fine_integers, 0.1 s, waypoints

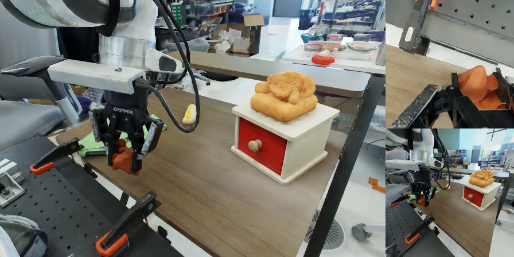R 375 -18 56, -31 -8 -95, -39 92 5, 49. Camera 233 -353 325, 60 62 -51, 69 -72 -5
37536,-1773,5583,5689,-27603,223,4858

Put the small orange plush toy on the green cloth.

39029,2757,5867,5665,-27632,202,950
